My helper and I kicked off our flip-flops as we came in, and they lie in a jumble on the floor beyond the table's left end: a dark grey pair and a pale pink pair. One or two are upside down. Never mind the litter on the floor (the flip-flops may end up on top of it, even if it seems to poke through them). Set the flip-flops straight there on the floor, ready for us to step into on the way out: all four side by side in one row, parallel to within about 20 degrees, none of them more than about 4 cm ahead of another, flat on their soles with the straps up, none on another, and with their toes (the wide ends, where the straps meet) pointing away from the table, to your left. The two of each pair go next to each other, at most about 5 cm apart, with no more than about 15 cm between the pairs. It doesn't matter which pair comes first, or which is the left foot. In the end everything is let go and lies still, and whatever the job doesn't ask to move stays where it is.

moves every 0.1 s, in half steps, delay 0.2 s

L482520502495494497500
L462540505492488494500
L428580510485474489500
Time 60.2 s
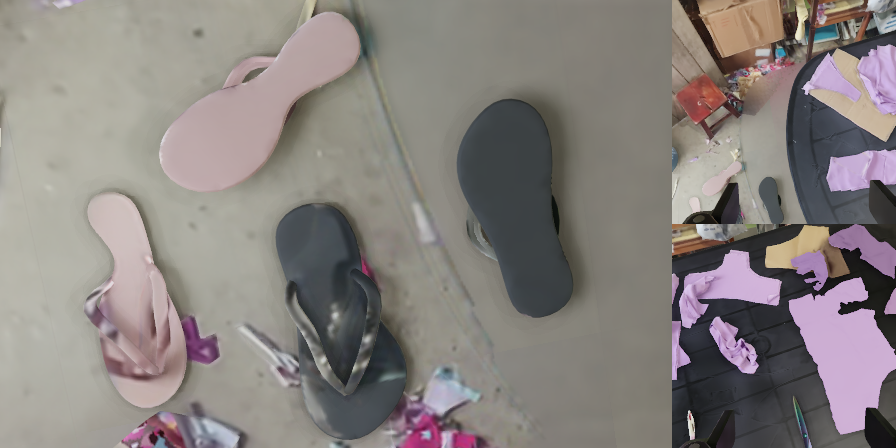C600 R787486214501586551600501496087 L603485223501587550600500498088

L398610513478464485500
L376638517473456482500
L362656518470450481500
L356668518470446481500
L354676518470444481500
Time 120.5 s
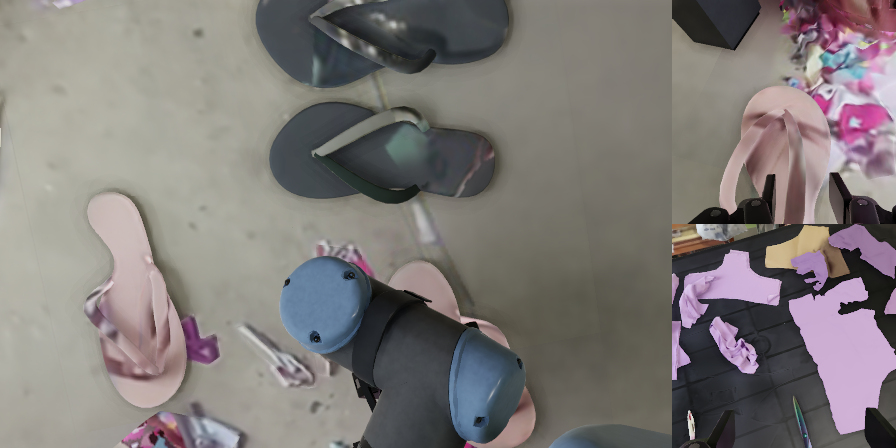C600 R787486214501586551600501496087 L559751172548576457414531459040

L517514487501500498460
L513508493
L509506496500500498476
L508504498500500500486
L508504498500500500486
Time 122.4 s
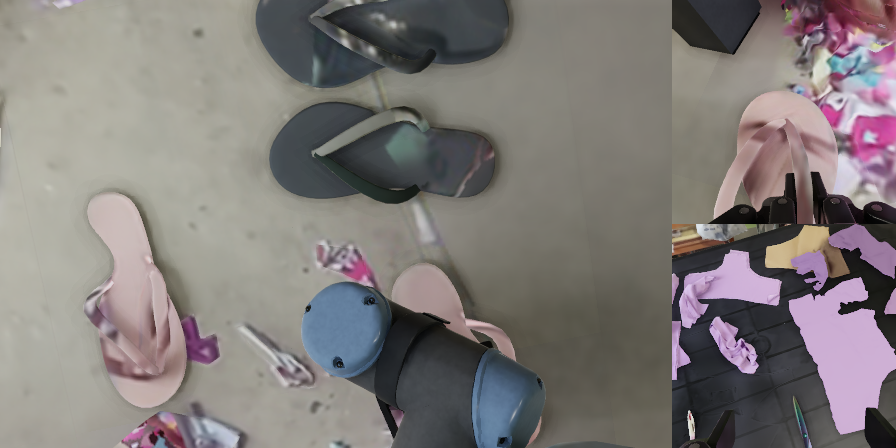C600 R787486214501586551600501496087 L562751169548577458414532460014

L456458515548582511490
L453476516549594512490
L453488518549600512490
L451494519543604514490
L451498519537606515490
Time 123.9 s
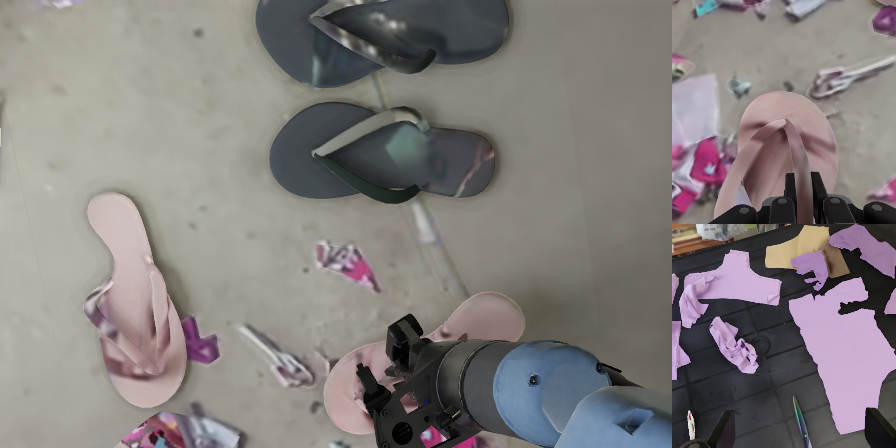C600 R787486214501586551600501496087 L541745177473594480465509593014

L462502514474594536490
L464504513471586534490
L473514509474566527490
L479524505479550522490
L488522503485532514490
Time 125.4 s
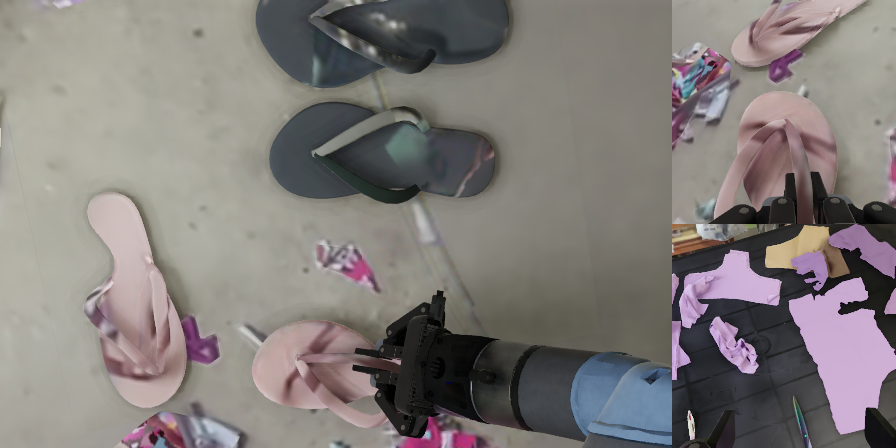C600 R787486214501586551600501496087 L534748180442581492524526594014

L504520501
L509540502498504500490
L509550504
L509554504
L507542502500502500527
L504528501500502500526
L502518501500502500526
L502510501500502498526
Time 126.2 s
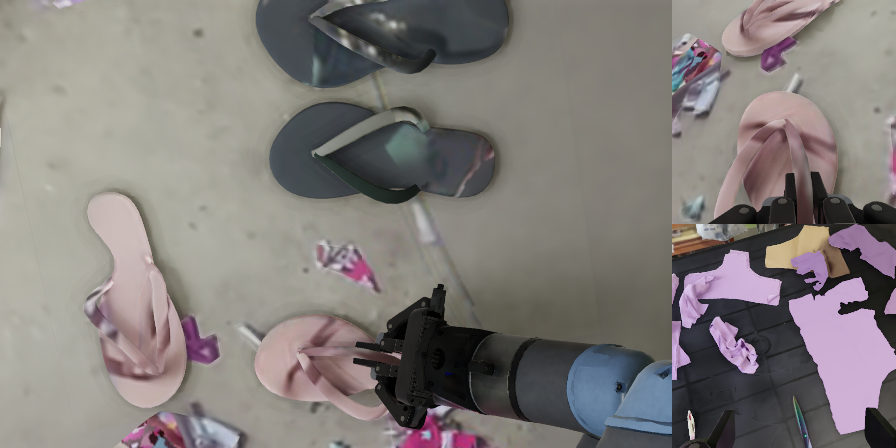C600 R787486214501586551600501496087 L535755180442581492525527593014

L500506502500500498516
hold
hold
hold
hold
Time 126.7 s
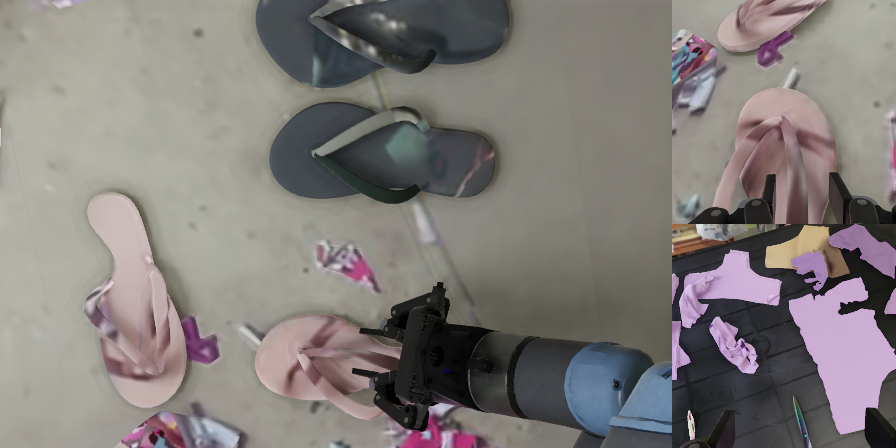C600 R787486214501586551600501496087 L535756180443581492525527593040

hold
L496496501
hold
hold
hold
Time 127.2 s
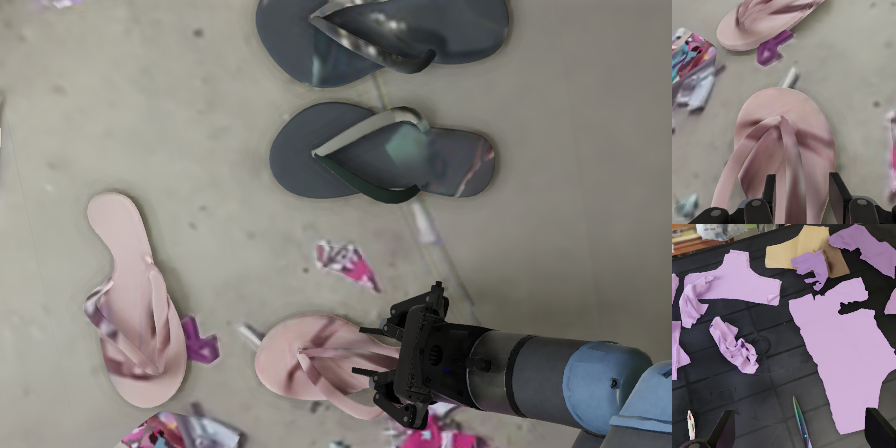C600 R787486214501586551600501496087 L535756181443582492525527593040

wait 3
L505476503498504499500
L508452506495506495500
L476440520479522481500
L444436533463536468500
L407448542451552455500
L380460547445562446500
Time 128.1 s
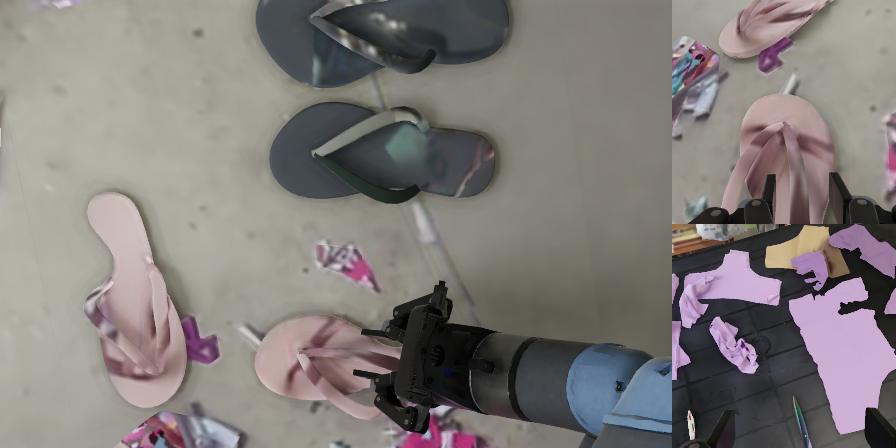C600 R787486214501586551600501496087 L534750182445583491531530590040

L364468549443570438500
L354474551444574434500
L350476552447576431500
L346476553451578428500
L346476553457578426500
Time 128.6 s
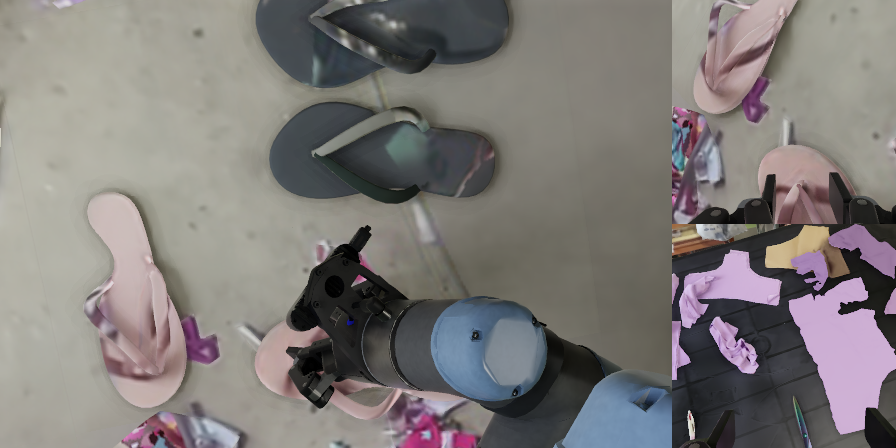C600 R787486214501586551600501496087 L515746189467592479568538562040

L346474553462578423500
L358476550469572427500
L369476546475564432500
L394478537481552443500
L413482532486542454500
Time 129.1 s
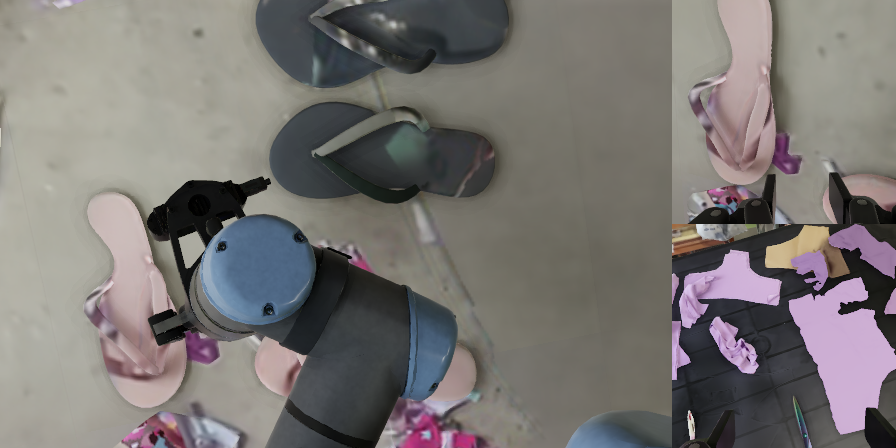C600 R787486214501586551600501496087 L492743197493594467596515523040

L445488520492528467500
L472496511495518479500
L487498505497510488500
L497502503499506494500
hold
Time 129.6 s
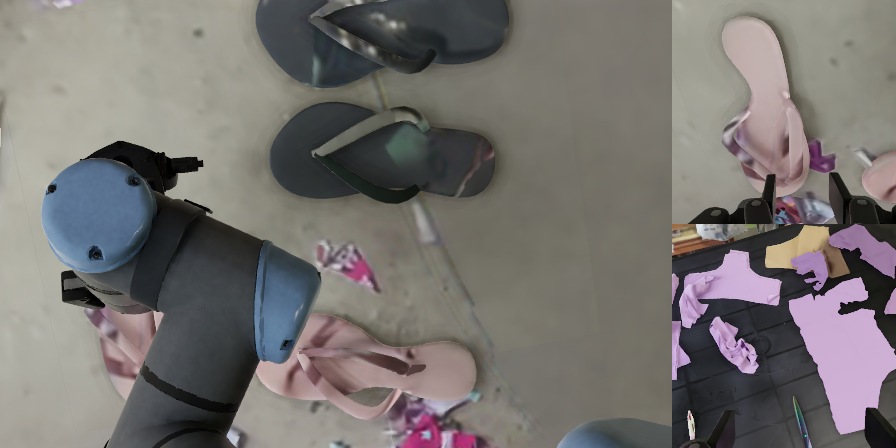C600 R787486214501586551600501496087 L481740201505592462600497505040

L504504499
L504504499
L504502499
hold
hold
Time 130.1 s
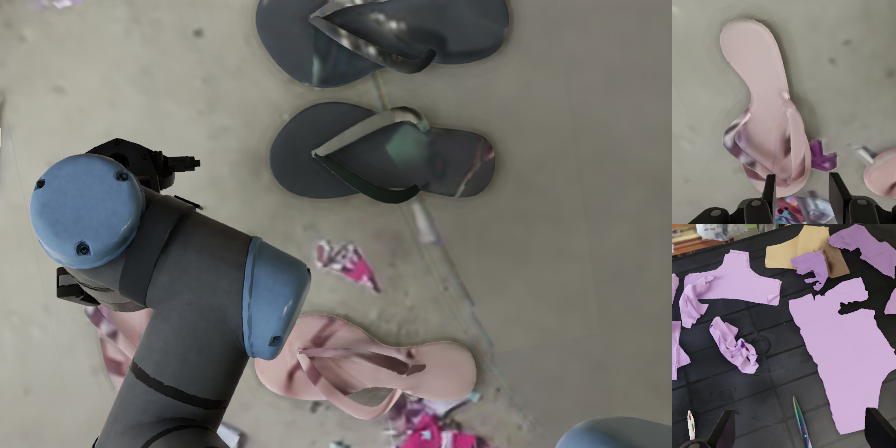C600 R787486214501586551600501496087 L481741201505592462600496504040

hold
L502522493500498500500
L500546485
L501578473498496499500
L501604463
L504608458
L504604458
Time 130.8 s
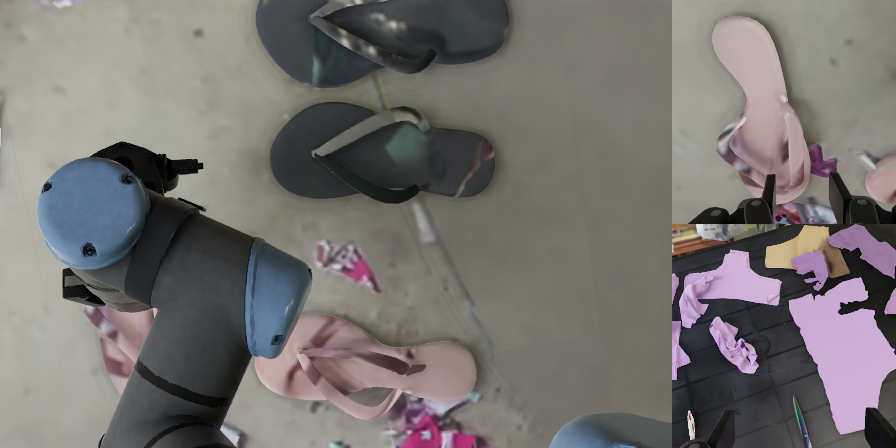C600 R787486214501586551600501496087 L482747199506592461600495504040

L505584464
L503566470
L501544479500500500460
L501526487500500500460
L500514492500500500460
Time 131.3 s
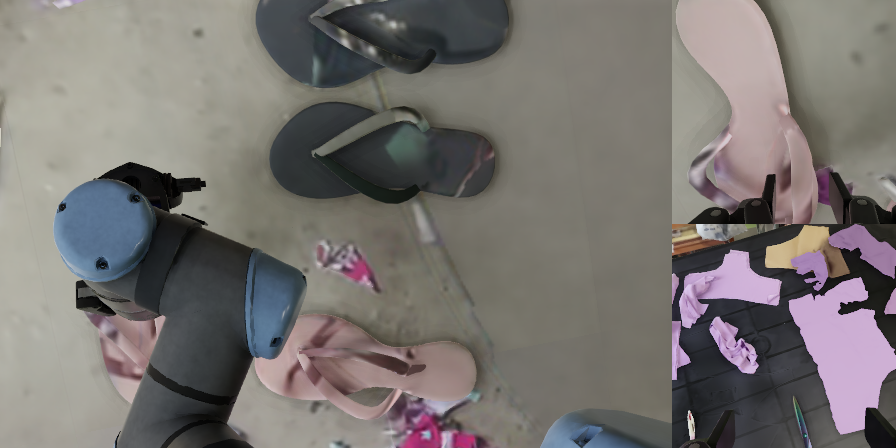C600 R787486214501586551600501496087 L483761193507592461600495505040

L499506496
L497502497500500500476
L498500499500500500484
L498500499500500500484
L498500499500500500484
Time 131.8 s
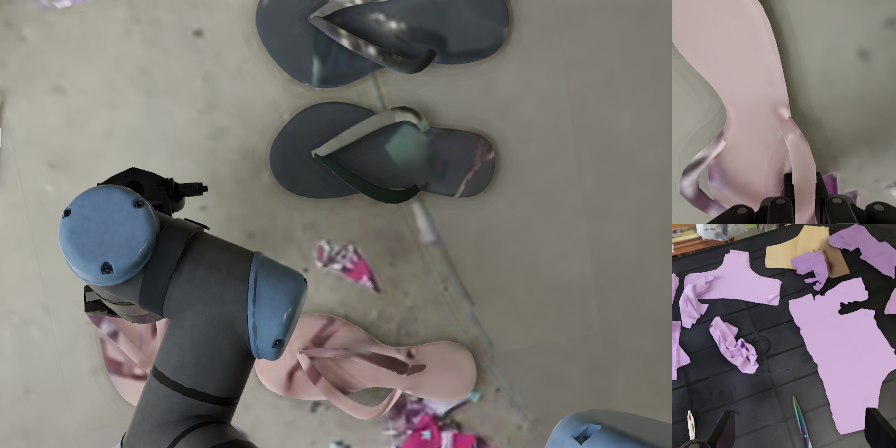C600 R787486214501586551600501496087 L483763193507592461600495505016

hold
hold
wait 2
L504476501
L509452502
L532430504507520496490
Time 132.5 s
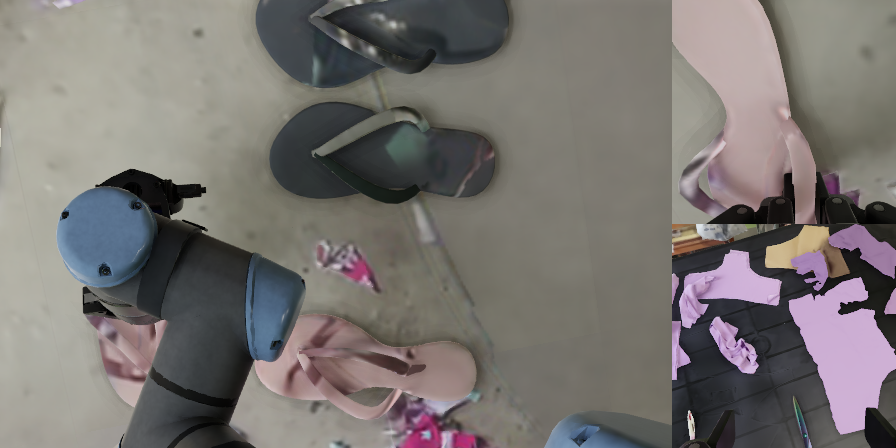C600 R787486214501586551600501496087 L483763192507592461600495505016

L551414508515540494490
L573428510521566493490
L592446512525584492490
L602462511525598492490
L606474512525604494490
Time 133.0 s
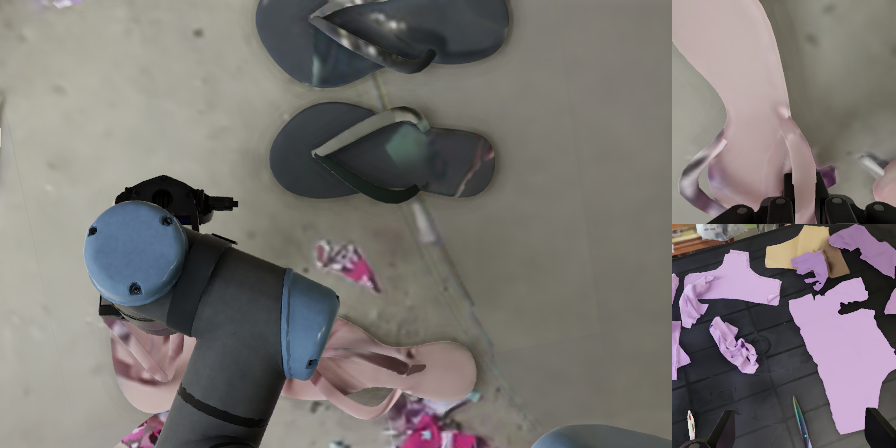C600 R787486214501586551600501496087 L490754192503594465599492486016

L608480512524608496490
L609484514520610499490
L609486514517612504490
L609488514516612506490
L611488513513612509490
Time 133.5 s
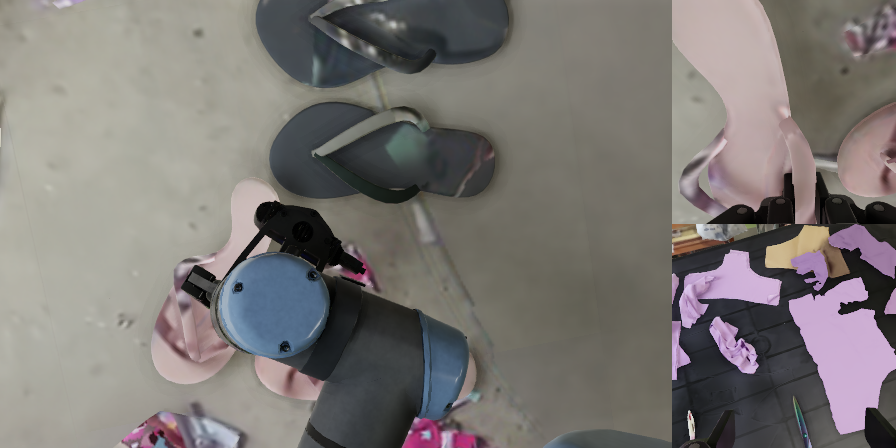C600 R787486214501586551600501496087 L506751194490597479577494436016

L616492510509612512490
L614492510506612515490
L612492511503610520490
L603492509501602520490
L595494509499592521490
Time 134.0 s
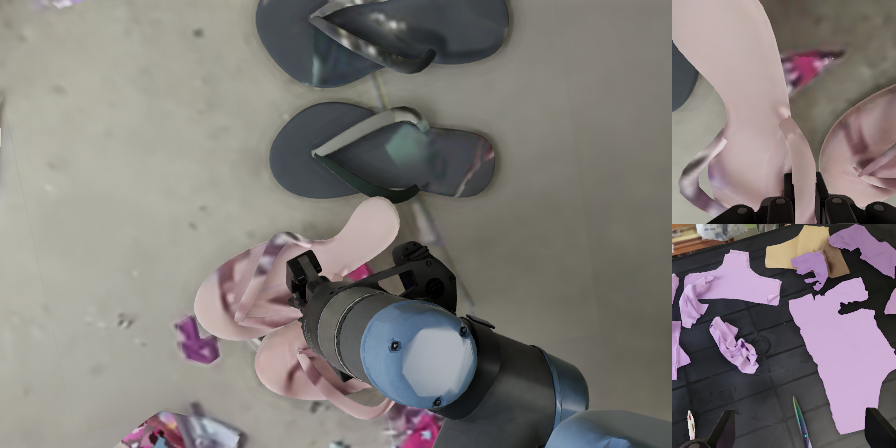C600 R787486214501586551600501496087 L522750195477597495528502404016

L576506507498572517490
L557520506497552513490
L536520505498532509490
L521518503500518506490
L511510503501510504490
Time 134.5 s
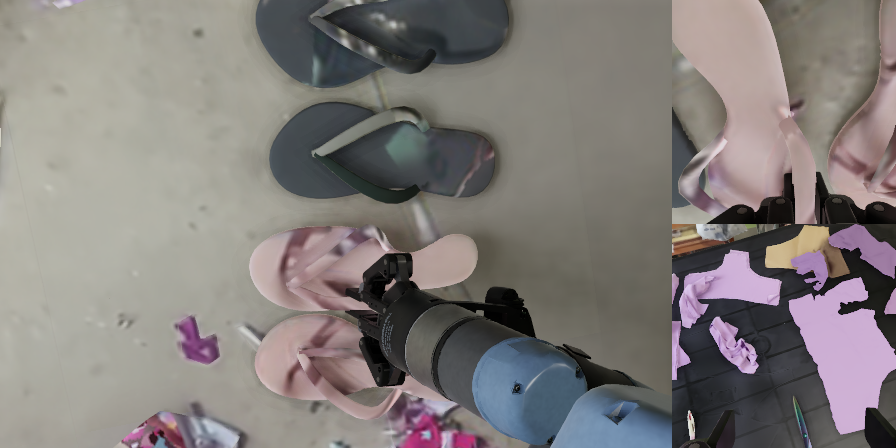C600 R787486214501586551600501496087 L534751196468595505489502401016

L507506502
L503502503
hold
hold
hold
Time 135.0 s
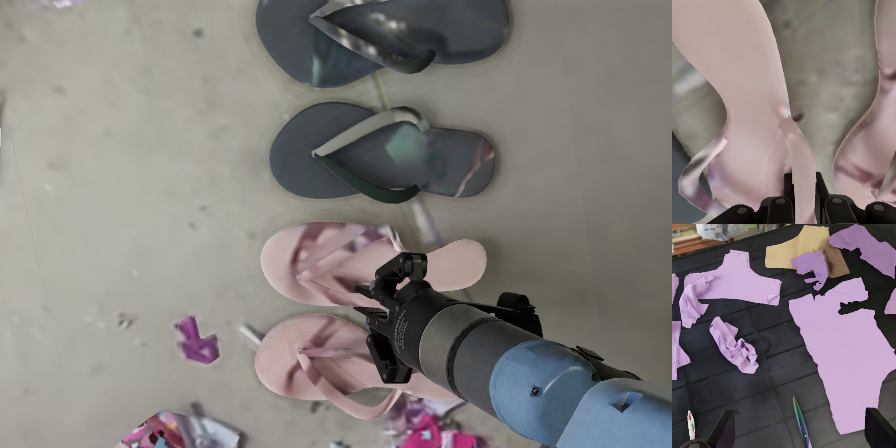C600 R787486214501586551600501496087 L535752196467594507484502401016

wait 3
L500518500
L500538500
L500548500
L500552500
L500540500498500499524
L502528500498500499524
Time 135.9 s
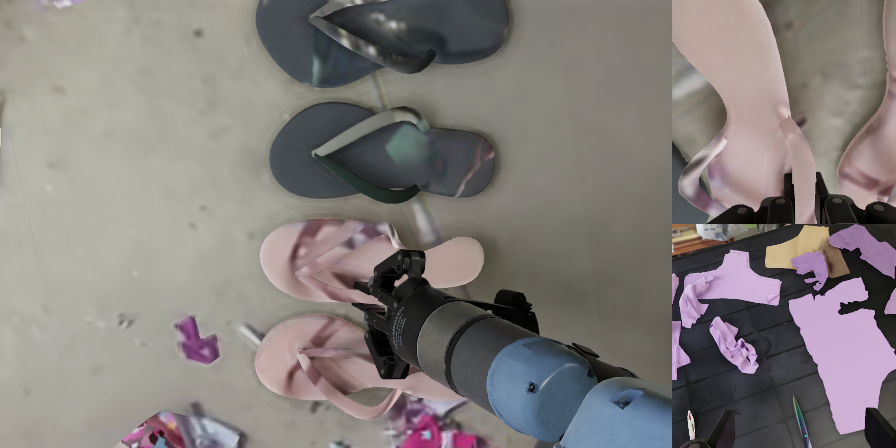C600 R787486214501586551600501496087 L535756197467594507484502401016

L501516498498500499524
L501510498500500500524
L501506498500500500515
L501504498
hold
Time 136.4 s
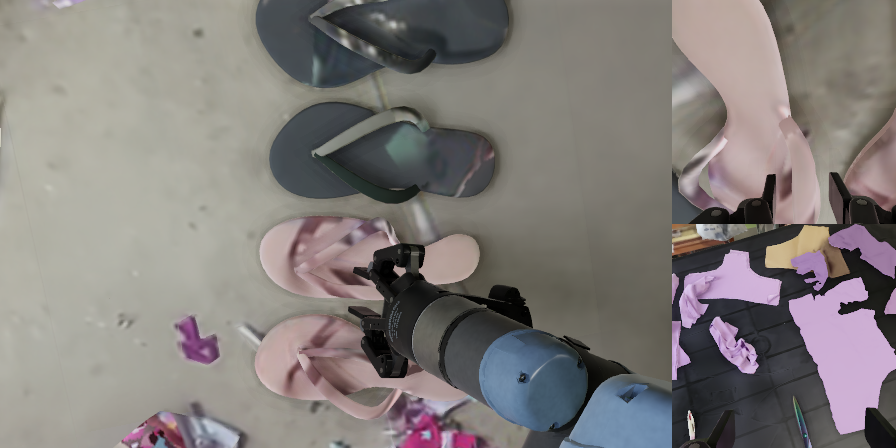C600 R787486214501586551600501496087 L535760197467594507484501401040

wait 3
L504474499
L510452499
L520408499
L525370500
L525338510499498494500
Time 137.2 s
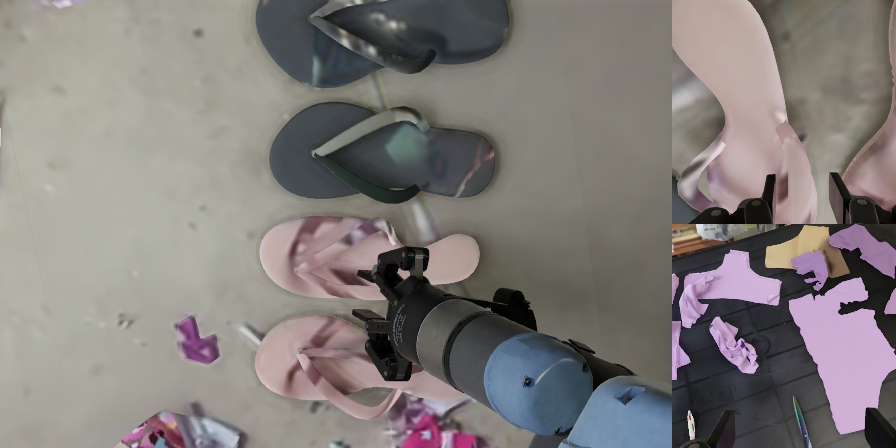C600 R787486214501586551600501496087 L537757196467594507484501401040

L524316521499496490500
L512306540498494482500
L504302557498492476500
L496304573497490470500
L492304582496490468500
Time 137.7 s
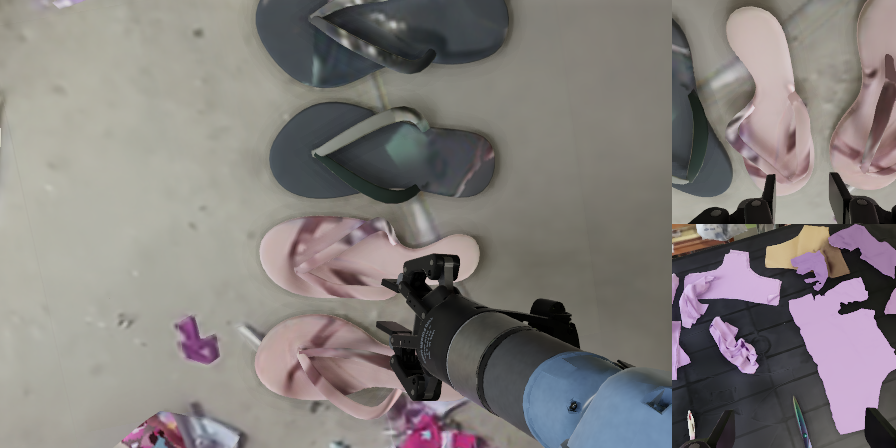C600 R787486214501586551600501496087 L540732199472596506486502401040

L489308585496490466500
L487310588495488464500
L490324581496490468500
L490340575495490470500
L492368560496492476500
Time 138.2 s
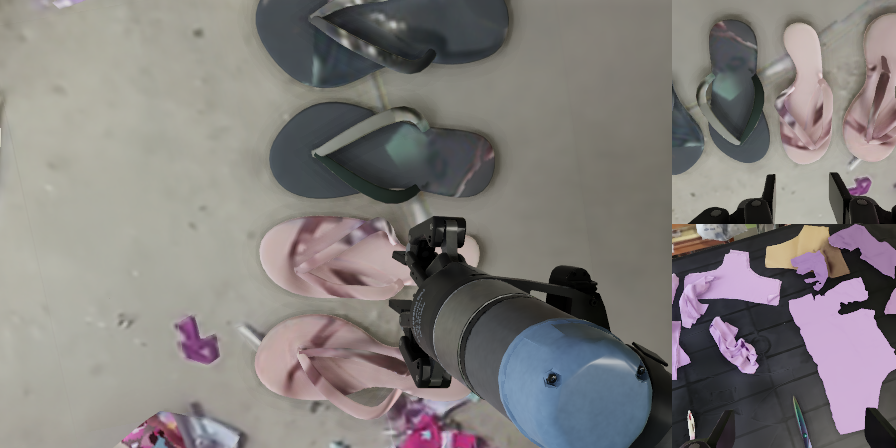C600 R787486214501586551600501496087 L537704212489599503491502400040

L494394549495494481500
L496428534497496486500
L497454521498498492500
L499474513
L500486506
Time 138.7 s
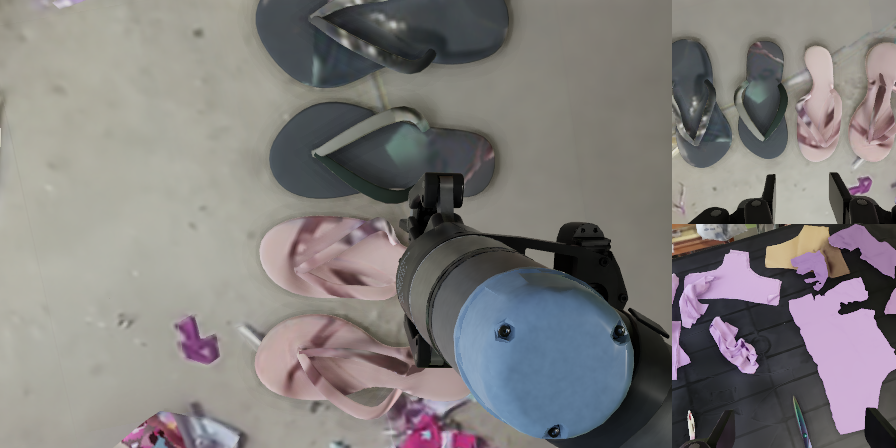C600 R787486214501586551600501496087 L536687219500600500495500400040

L501492504
L500494502
L500496502
hold
hold
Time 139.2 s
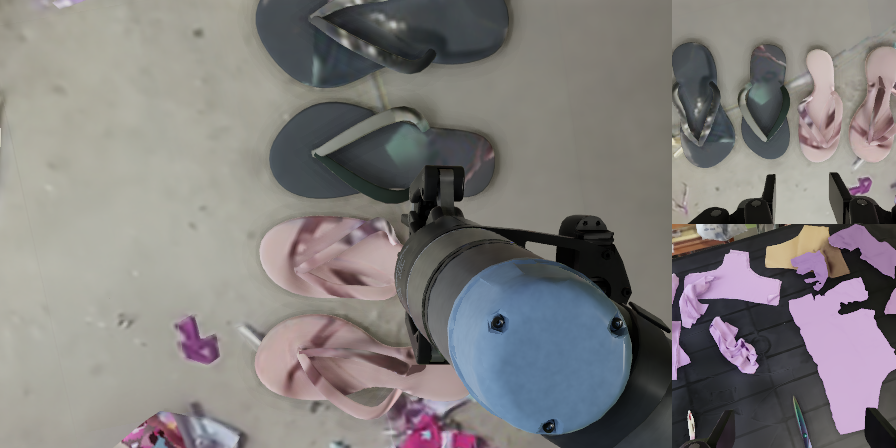C600 R787486214501586551600501496087 L536686220500600500495500400040

hold
hold
hold
hold
hold
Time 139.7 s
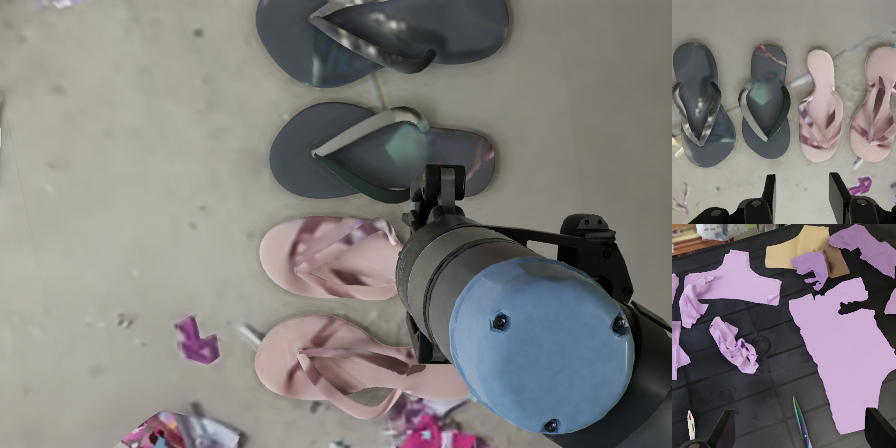C600 R787486214501586551600501496087 L536686220500600500495500400040

hold
hold
hold
hold
hold
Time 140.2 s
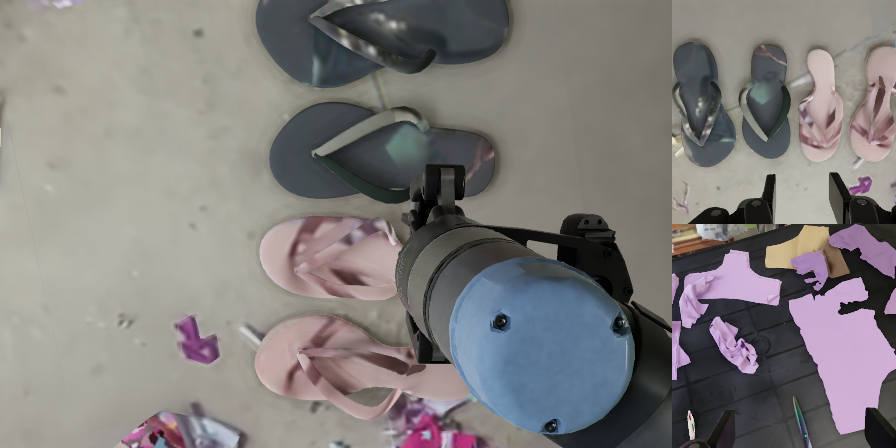C600 R787486214501586551600501496087 L536685220500600500495500400040

hold
hold
hold
hold
hold
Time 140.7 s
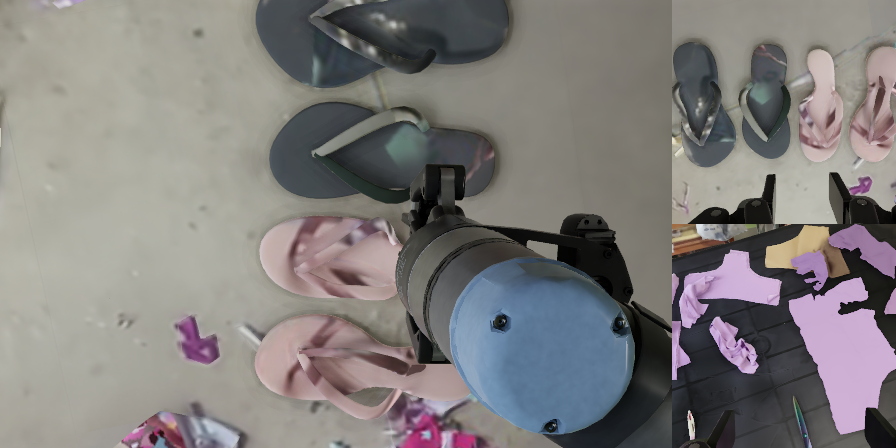C600 R787486214501586551600501496087 L536686220500600500495500400040

done
